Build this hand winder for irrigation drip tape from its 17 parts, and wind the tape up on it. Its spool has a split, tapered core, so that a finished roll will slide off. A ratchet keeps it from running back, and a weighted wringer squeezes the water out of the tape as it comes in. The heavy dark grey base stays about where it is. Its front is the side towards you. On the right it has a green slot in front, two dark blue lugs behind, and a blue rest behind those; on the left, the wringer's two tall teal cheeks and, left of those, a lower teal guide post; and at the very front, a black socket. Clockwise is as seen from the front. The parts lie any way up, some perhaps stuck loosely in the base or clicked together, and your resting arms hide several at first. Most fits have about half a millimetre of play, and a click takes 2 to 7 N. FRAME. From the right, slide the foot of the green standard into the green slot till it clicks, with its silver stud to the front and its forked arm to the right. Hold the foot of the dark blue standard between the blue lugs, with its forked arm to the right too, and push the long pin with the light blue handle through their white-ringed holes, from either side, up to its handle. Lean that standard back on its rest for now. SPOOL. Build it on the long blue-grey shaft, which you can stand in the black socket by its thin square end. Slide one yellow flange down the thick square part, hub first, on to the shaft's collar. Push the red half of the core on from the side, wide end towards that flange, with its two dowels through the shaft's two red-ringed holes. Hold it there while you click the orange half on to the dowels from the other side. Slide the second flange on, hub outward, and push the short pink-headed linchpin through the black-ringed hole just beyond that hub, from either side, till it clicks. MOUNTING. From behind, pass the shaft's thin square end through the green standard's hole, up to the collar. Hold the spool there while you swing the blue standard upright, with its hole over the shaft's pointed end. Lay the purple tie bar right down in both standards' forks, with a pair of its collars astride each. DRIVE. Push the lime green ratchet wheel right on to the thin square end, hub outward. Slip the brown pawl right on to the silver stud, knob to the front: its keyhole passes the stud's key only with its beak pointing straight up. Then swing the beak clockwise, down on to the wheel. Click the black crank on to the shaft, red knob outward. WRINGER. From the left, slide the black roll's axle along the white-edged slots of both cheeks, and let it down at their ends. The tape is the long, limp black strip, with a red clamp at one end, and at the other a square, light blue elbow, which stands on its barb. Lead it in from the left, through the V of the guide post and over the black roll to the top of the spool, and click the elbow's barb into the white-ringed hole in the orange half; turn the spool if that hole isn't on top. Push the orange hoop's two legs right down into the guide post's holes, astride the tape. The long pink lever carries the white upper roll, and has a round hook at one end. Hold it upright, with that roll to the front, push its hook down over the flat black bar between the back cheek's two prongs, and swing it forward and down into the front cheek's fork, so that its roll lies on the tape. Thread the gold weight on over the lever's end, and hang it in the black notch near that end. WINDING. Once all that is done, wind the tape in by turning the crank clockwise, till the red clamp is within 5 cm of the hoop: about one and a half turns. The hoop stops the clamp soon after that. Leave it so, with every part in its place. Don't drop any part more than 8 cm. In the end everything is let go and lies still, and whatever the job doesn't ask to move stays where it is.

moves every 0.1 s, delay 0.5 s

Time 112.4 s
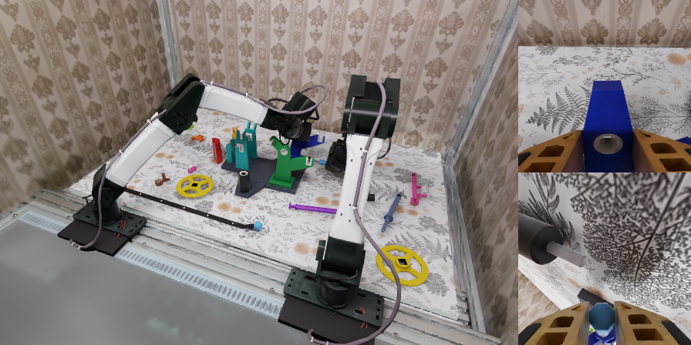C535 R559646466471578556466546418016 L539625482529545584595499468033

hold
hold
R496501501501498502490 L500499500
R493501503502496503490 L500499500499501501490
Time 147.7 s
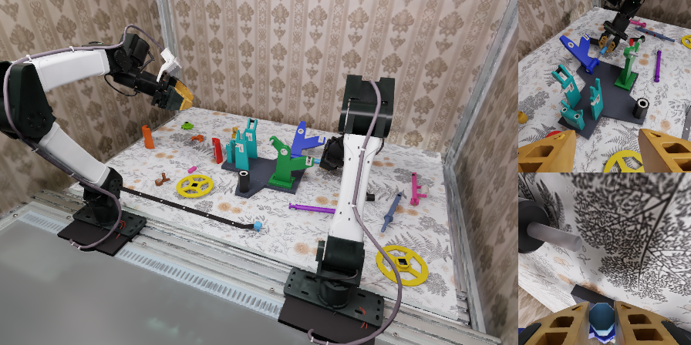C535 R555647468467582548467537413016 L456585451589543511513497401045

hold
hold
R500497502501501499490
R501495504502501499490
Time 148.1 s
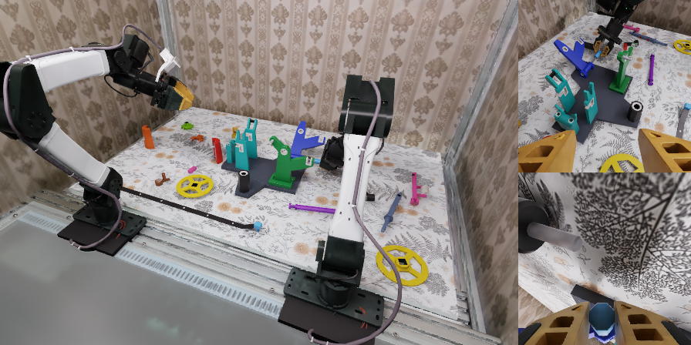C535 R555647468467582548467537413016 L456585449591541508511495401045

R501493504503501499490
R501494504504501499490
R500494504504501498490
R499495505505501498490
R497495506505501499490
R495495507505501499490
R494495507505500499490
R493495508506500499490
R492495509506500499490
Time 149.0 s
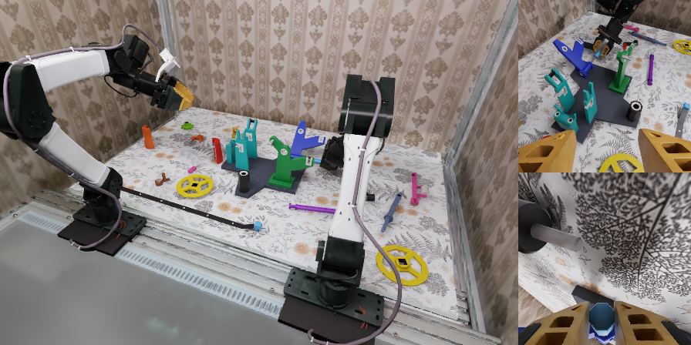C535 R555647468469582549466538414016 L456585449591541508511495401045

R491495510506500499490
R490495510506499499490
R489496511506499499490
R487496511507499499490
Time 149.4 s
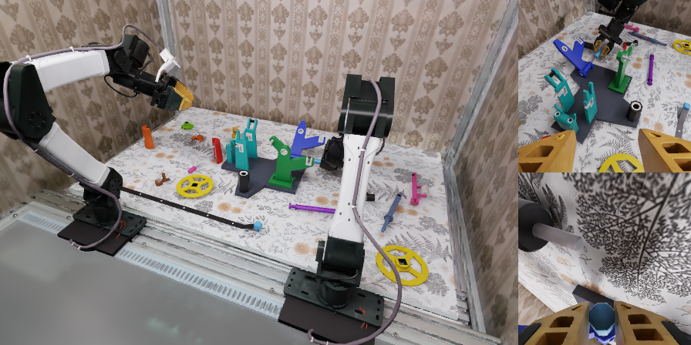C535 R555647468470581550466540415016 L456585449591541508511495401045

R486496512507499499490
R485496513507498499490
R484496513507498499490
R500500500500500500490
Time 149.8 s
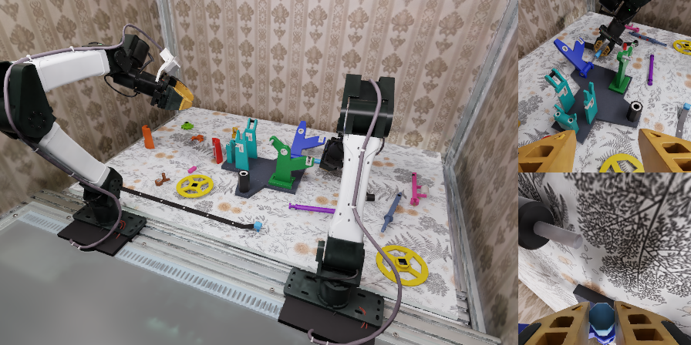C535 R555646468472581552466542416016 L456585449591541508511495401045

hold
hold
hold
R499500501500500500514
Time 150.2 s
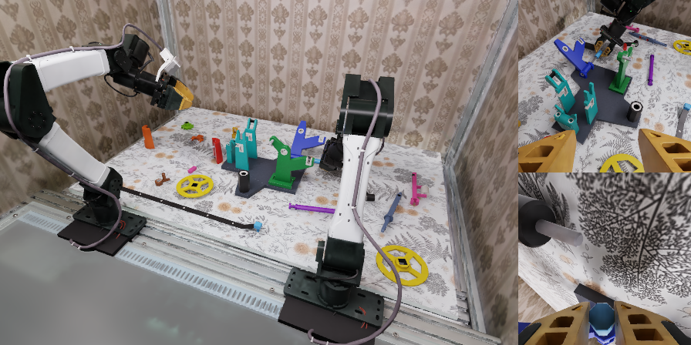C535 R555646468473580554466544417016 L456585449591541508511495401045

R499499501500500500512
R499499501500500500510
R499498503
R499498504
R499498504
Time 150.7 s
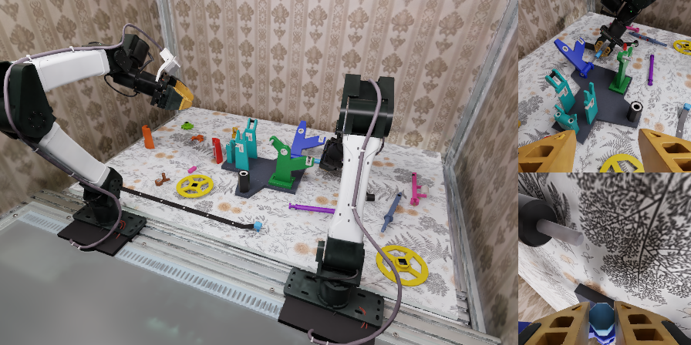C535 R555646468474580554466545417016 L456585449591541508511495401045

R500498504
R500498504
R500498504
R500498504
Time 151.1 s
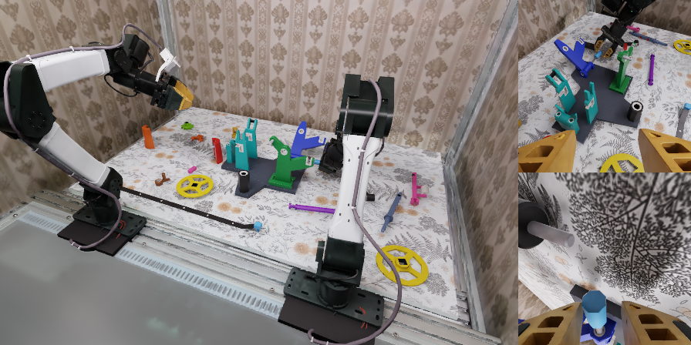C535 R555647467473581553466543417027 L456585449591542508511495401045

R500498504
R500498504
R500498504
R501498503
R501499502
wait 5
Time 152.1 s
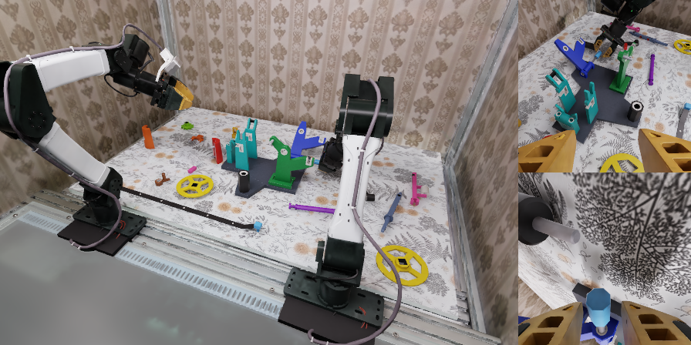C535 R555646467474580553466544417027 L456585449591542508511495401045

R504501497500499501500
R508501494499499501500
R512502492
R512502491498499501500
R513503490497499502500
R508505491495499502500
R503507492493498503500
R500510492491498504500
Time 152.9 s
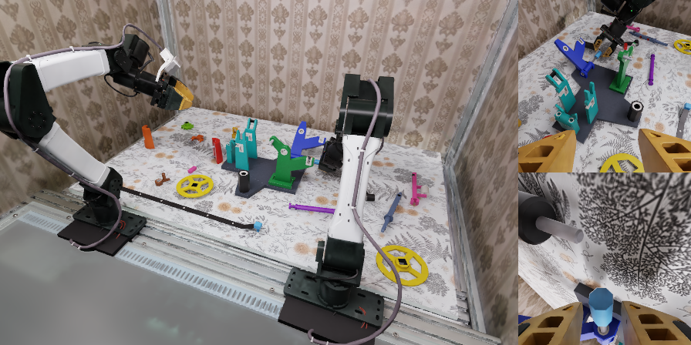C535 R555646468474580554466545417027 L456585449591542508511495401045

R500515491490498505500
R500520491489498505500
R501521492490498505500
R501520493492498504479
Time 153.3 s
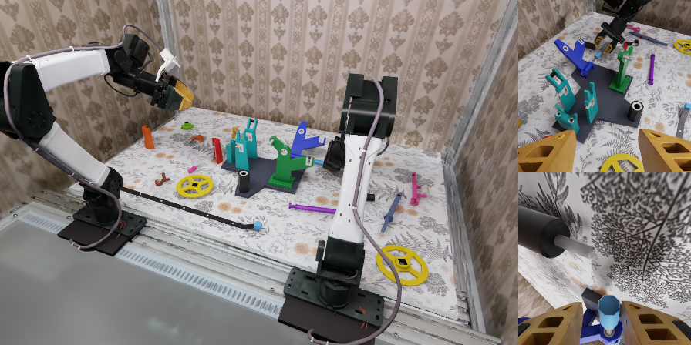C535 R559645468475580555465545418027 L456585449591542508511495401045

R500520492494498503479
R502517496497498502490
R503515501
R504515501
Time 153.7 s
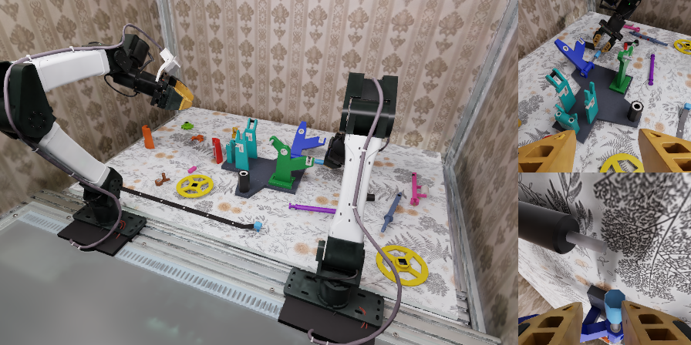C535 R559644469474582552465542416027 L456585449591542508511495401045

R503515501
R503515501
R503515501
R503515501
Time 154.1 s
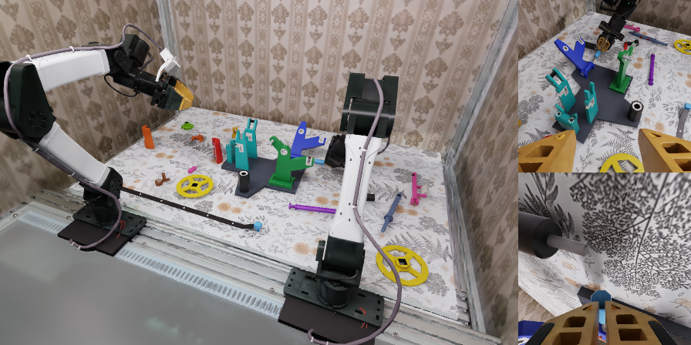C535 R559645466471583547464536414003 L456585449591542508511495401045

R503515501
R503515501
R503515501
R503515501
R503515501
R504509499
R505504497
R507501496
R508499495
R510500495499500500500
R510502493
R508504493
R507504495499500500500
R505506497
R504509497
R503512498499499501500
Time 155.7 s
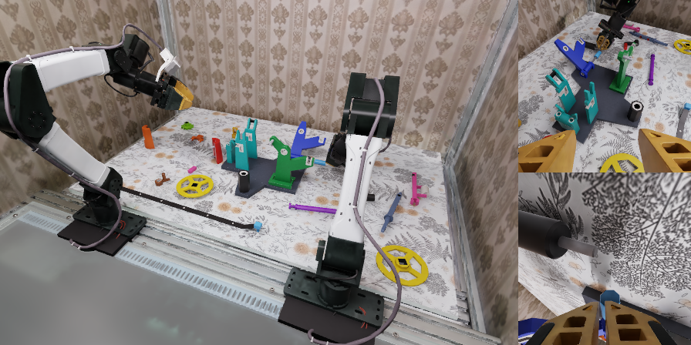C535 R560644467471583548464537414003 L456585449591542508511495401045

R503514499
R502517497497498501500
R500521495496498502500
R500520494496498502500
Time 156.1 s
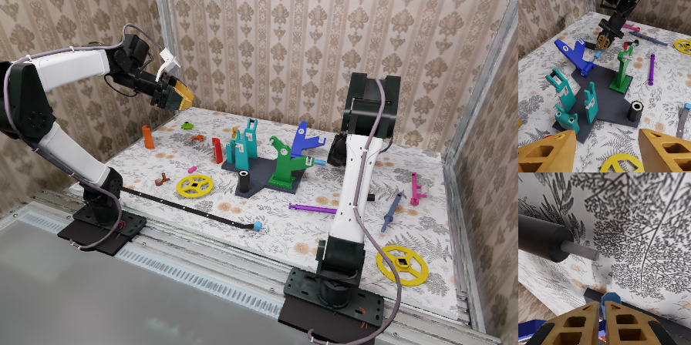C535 R561644467472583548464538415003 L456585449591542508511495401045

R500517494496498502500
R500514495497498501500
R500514495497498501500
R501514495497498501500
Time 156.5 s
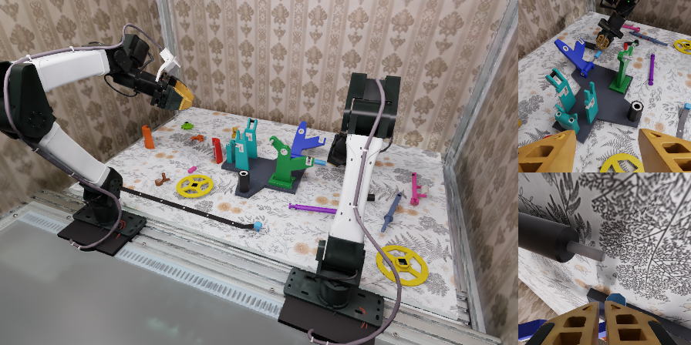C535 R561644468472582549464539415003 L456585449591542508511495401045

R501514495497499501500
R500512495497499501500
R501507496
R501503497
R501502497
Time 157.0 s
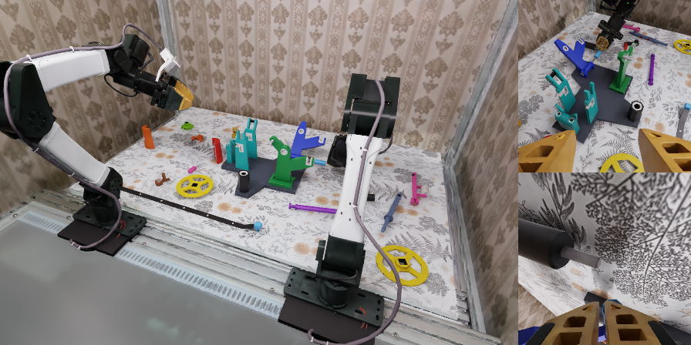C535 R561645468472583548464538415003 L456585449591542508511495401045

R500502497
R499502498
R498502498
R498502498
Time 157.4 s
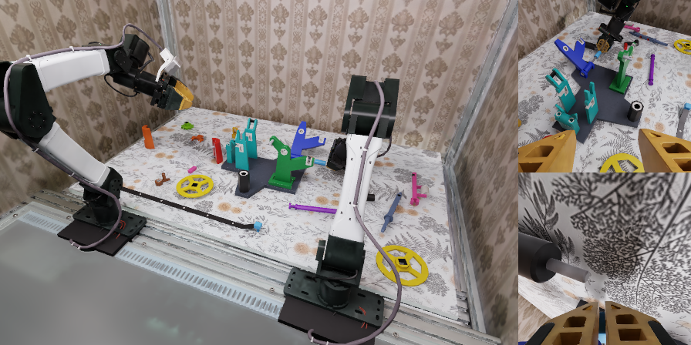C535 R561648467471584546465536413003 L456585449591542508511495401045

R499501498
R499501498
R499501498
R499501498
R499501498
R499501498
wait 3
R498501501
R497501504500501500500
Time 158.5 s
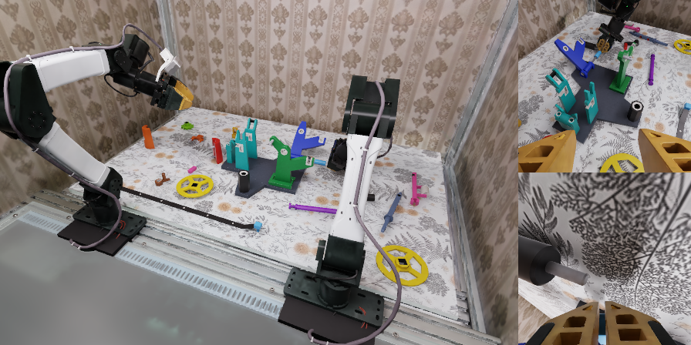C535 R561648467471584546465536413003 L456585449591542508511495401045

R495501505
R495501505
R494498506
R492496508502501499500
R493496507
R492496507
R492496507
R490495508
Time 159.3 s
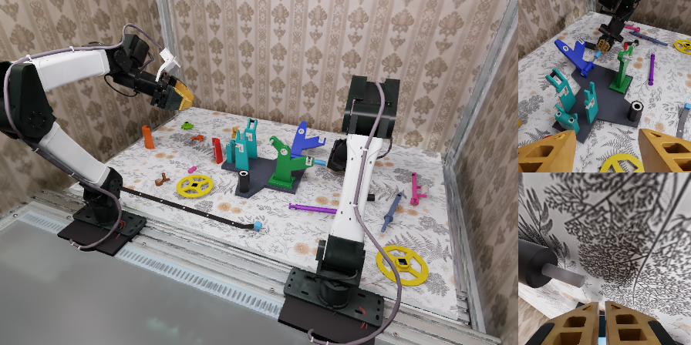C535 R561649466471584546464535413003 L456585449591542508511495401045

R488495508502500498500
R486496508503499499500
R484497509503499499500
R482496509503498500500
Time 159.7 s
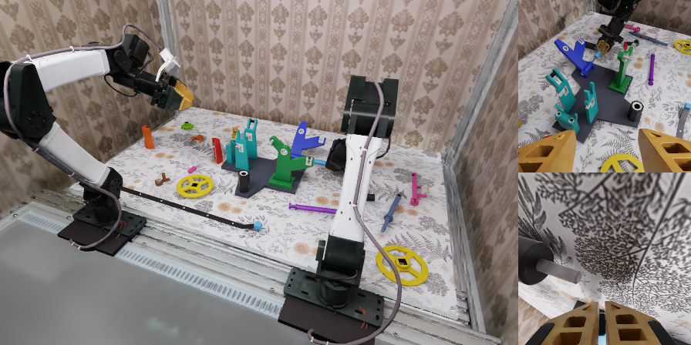C535 R560649467470584545463534413003 L456585449591542508511495401045

R479496510503498500500
R477495511504497500500
R475495512504497501500
R473494513504496501500
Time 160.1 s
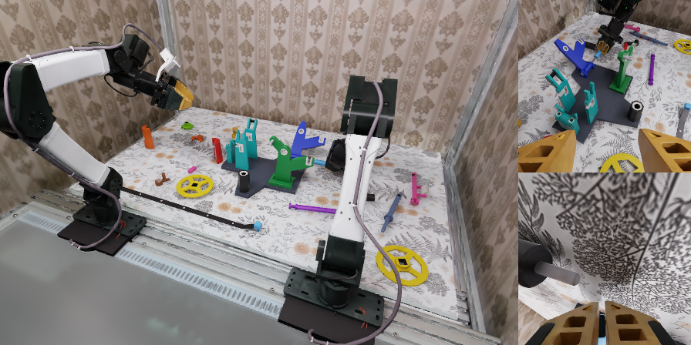C535 R560649467472585545462533414003 L456585449591542508511495401045

R470494514505496502500
R468493514505495502500
R466492515506495503500
R463491516506494504500
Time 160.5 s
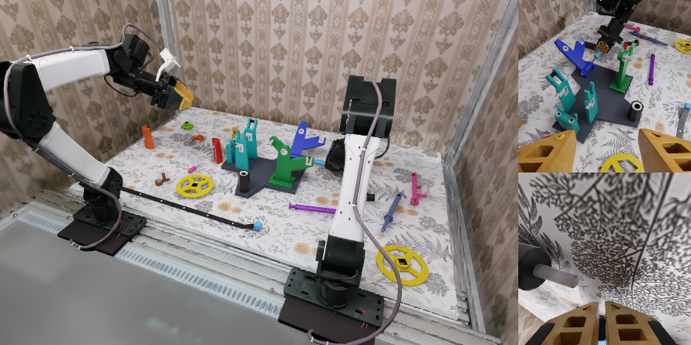C535 R560650467475586544461533414003 L456585449591542508511495401045

R500500500500500500500
hold
R498499501
R497499501
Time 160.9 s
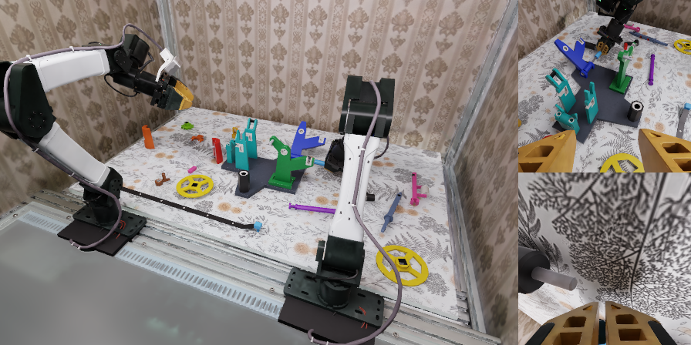C535 R560651467477587544460532414003 L456585449591542508511495401045

R500500498499499500500
R503500496
R504500495498499500500
R504499496497499499500
R505498497497499499500
R504496500497498498500
R504496503497498498500
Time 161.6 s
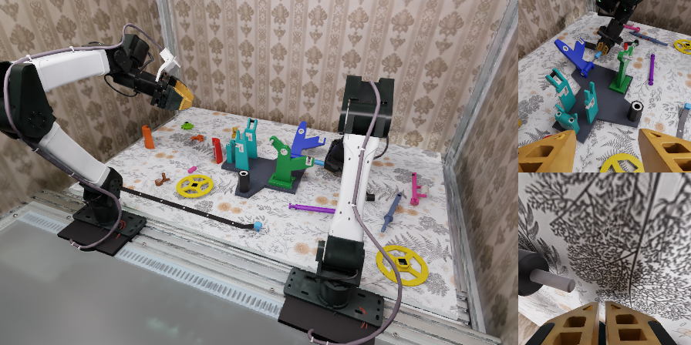C535 R560651467478588543459532414003 L456585449591542508511495401045

R504496503496498498500
R503497502496498498500
R502498500495498498500
R502499500495499498500
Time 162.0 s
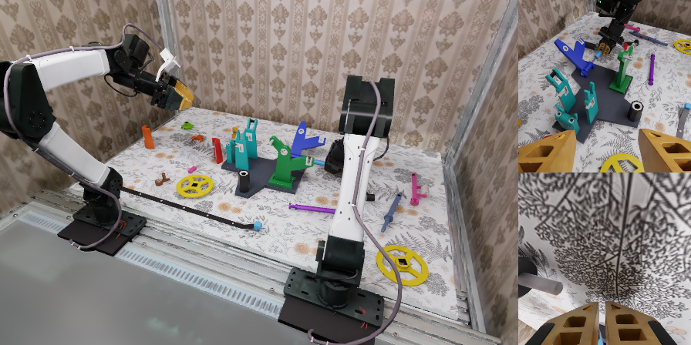C535 R560652465477589540460528413003 L456585449591542508511495401045

R501499500495499497500
R502498500495498497500
R502498500494498497500
R502498500495498497500
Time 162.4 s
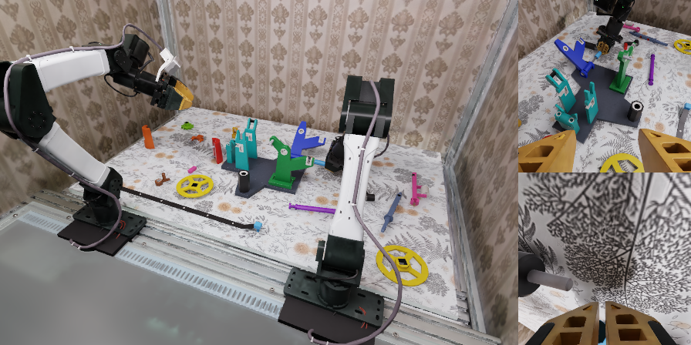C535 R561651466476590537461526412003 L456585449591542508511495401045

R502499499494498496500
R501500498494498496500
R501499501495498496500
R499498502497498497500
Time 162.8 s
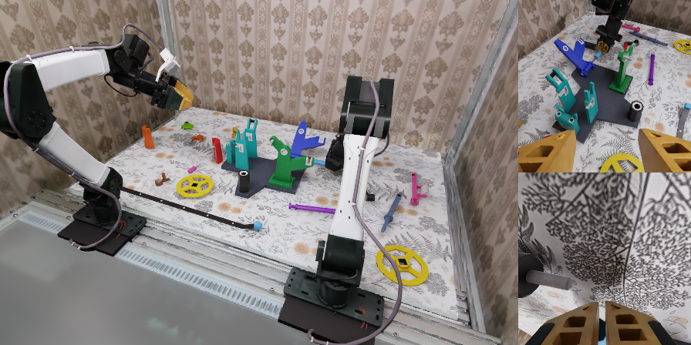C535 R561650466475591533461522410003 L456585449591542508511495401045

R499499502498498497500
R498499501498498497500
R498500501498498497500
R498500501499498497500
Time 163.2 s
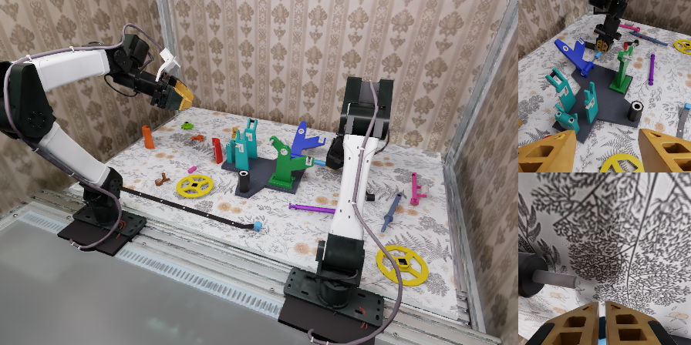C535 R561650466475592529462518409003 L456585449591542508511495401045

R498500502499498496500
R499500502499498496500
R499499502499499497500
hold
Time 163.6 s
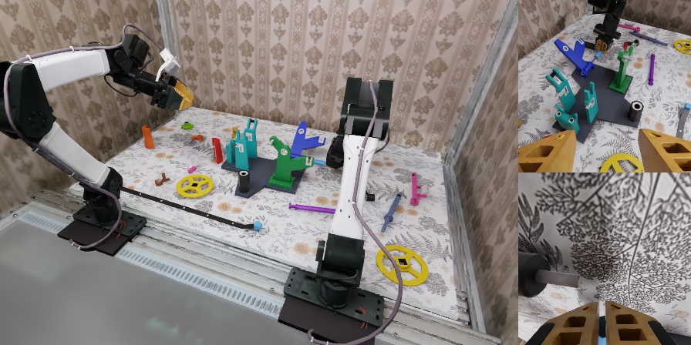C535 R561650466475593527462517409003 L456585449591542508511495401045

hold
hold
hold
hold
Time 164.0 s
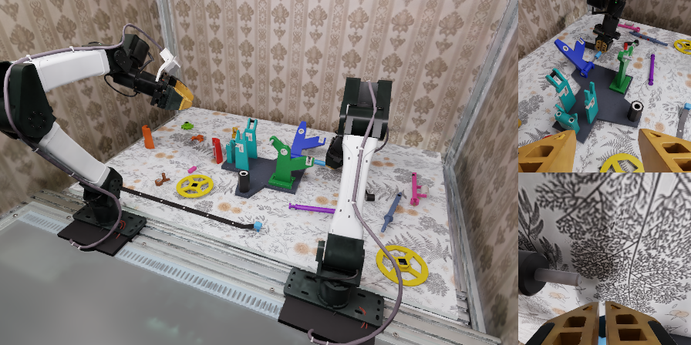C535 R561650466476593527463517409003 L456585449591542508511495401045

hold
R499500501501499500500
R499501502501499499500
R496500502
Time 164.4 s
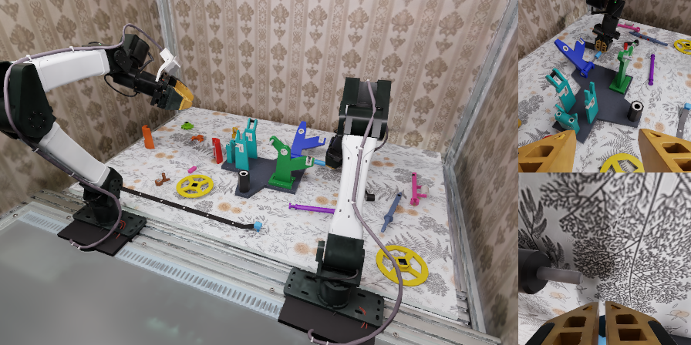C535 R561650466478594526463516408003 L456585449591542508511495401045

R493500502501498500500
R492499502501498502500
R491499501501498503500
R489498502501498505500
R487498502502498506500
R486497504503498506500
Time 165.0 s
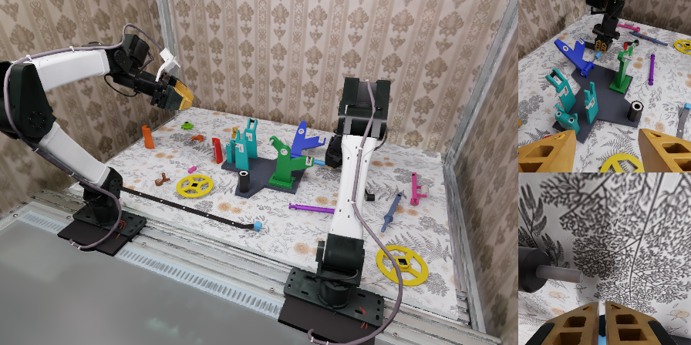C535 R561650466478594526464517408003 L456585449591542508511495401045

R485496505503497507500
R483496506504497507500
R482495507504497508500
R480495506504496509500
R478495506504496509500
R477495506504496509500
R480496505503496508500
R484496505503497506500
R488497506503498504500
R490497506504498503500
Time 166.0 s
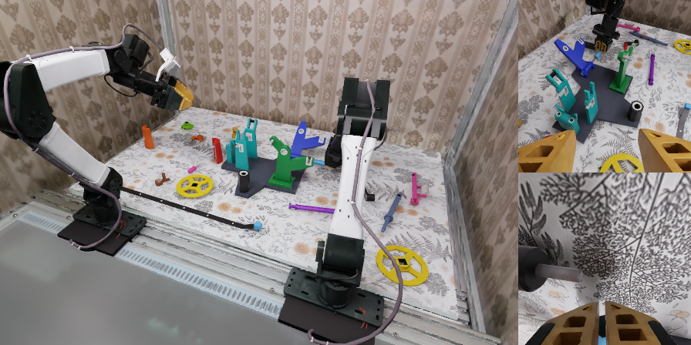C535 R560650466477594526465517408003 L456585449591542508511495401045

R490497507504498503500
R489497508504497502500
R489497508504497502500
R489497508504497502500
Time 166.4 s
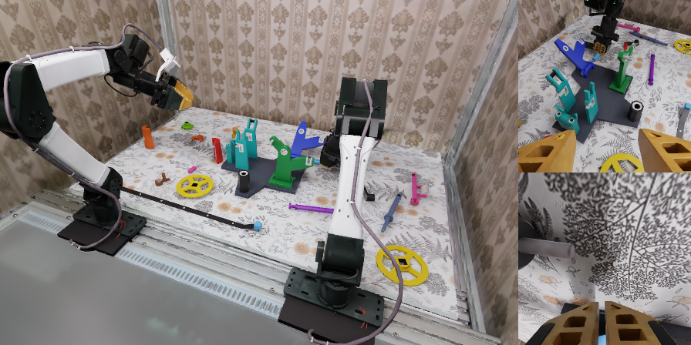C535 R556649467473593526467516407003 L456585449591542508511495401045

R489497507504498503500
R489497507504498503500
R489497507504498503500
R488497508504498503500
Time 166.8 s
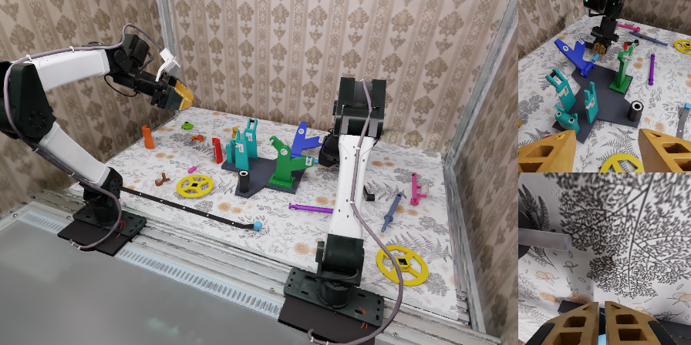C535 R554649467473593525468516407003 L456585449591542508511495401045

R489497509505498502500
R489496509505498503500
R489496509505498503500
R490496508505498504500
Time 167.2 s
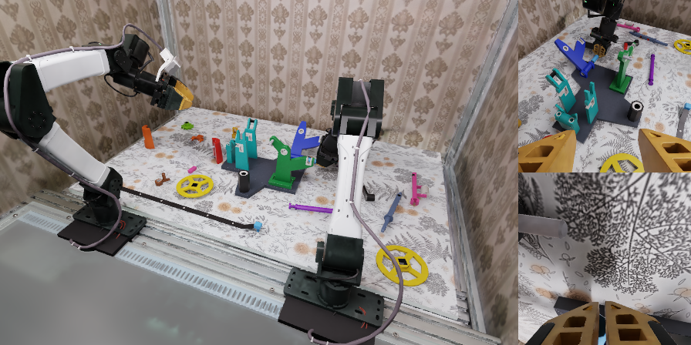C535 R552649467472593525469516406003 L456585449591542508511495401045

R489496508505498504500
R488496508505498504500
R487496508505497505500
R486495509505497505500
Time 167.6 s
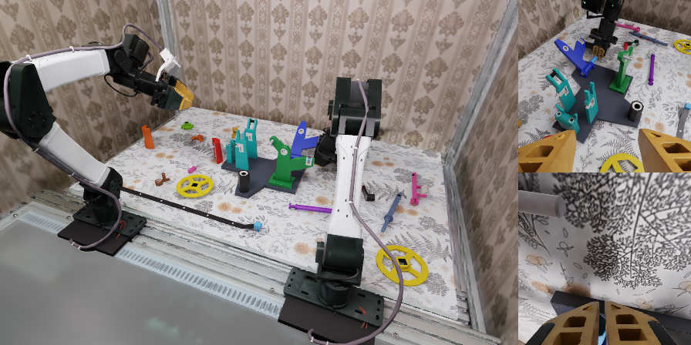C535 R550649468472593525471517406003 L456585449591542508511495401045

R484495509505497505500
R483495509505496505500
R482495509506496506500
R481494510506496506500
R480494510506496506500
R478494510506495506500
R477494511506495507500
R477494510506495507500
R476494510506495507500
R476494510506495507500
R476494510506495507500
R476494510506495506500
R476494510506495507500
R477494510506495506500
R477494510506495506500
R477494510506495507500
R477494510506495507500
R487490505504496504500
R496487500503496502500
R497486499503496501500
R503486497502497501500
R509485496
R512484494501500501500
R513485494
R514486494
R516486494500502501500
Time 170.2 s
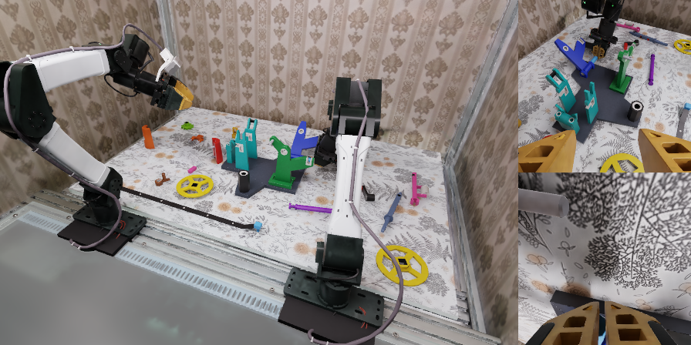C535 R550649468472593525473518405003 L456585449591542508511495401045

R519486494
R521487494501504500500
R521490493500504500500
R519490493500504500500
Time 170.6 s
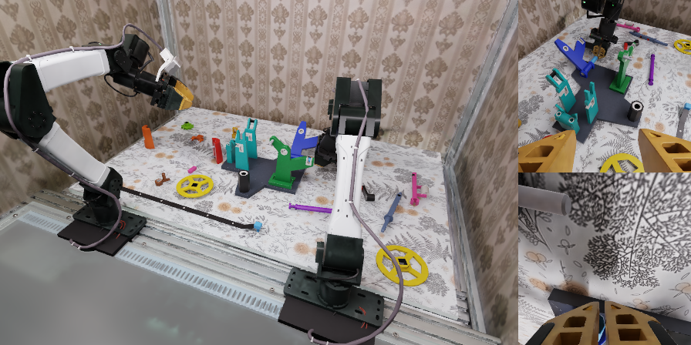C535 R550649467472593524476518405003 L456585449591542508511495401045

R516490493500503500500
R514490494
R513490495
R513490495
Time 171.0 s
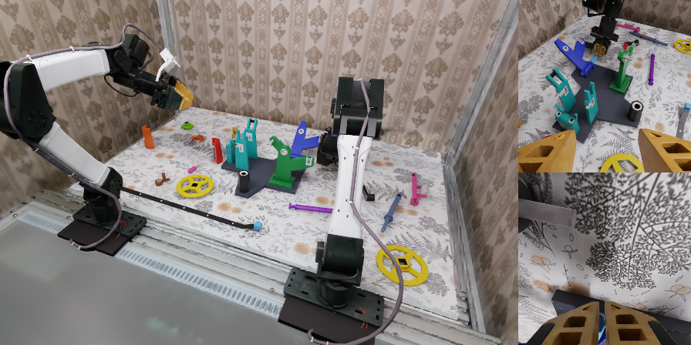C535 R552648467472593524475518405003 L456585449591542508511495401045

R513490495500503500500
R513490495500503500500
R511490496
R506490498
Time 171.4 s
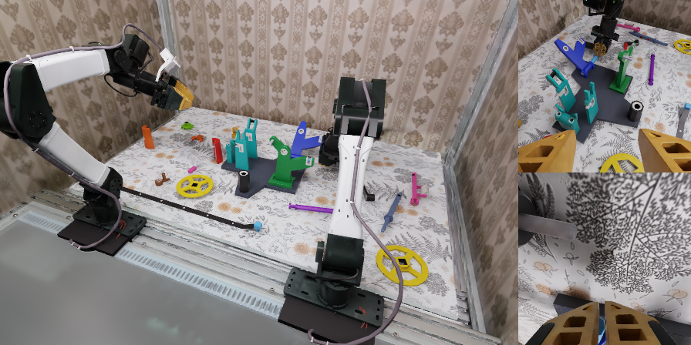C535 R554648466472593524475517405003 L456585449591542508511495401045

R501490501
R499490502
R499491503
R499493502
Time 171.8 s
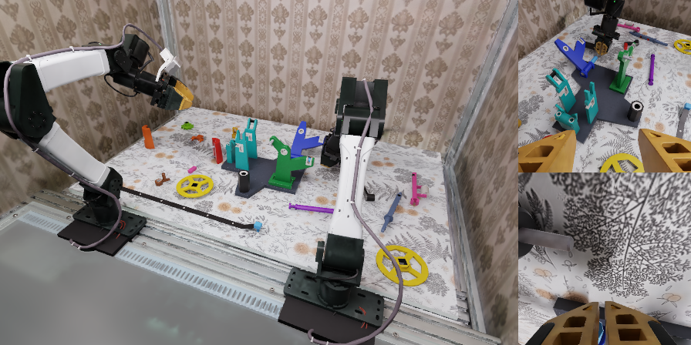C535 R556648465472593523473516405003 L456585449591542508511495401045

R499497501
hold
R499502500
R500502500
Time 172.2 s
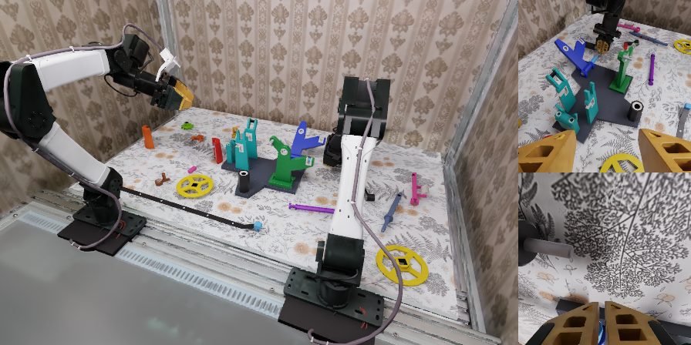C535 R557647465473593524472516405003 L456585449591542508511495401045

R500502500
R500502500
R500502500
hold
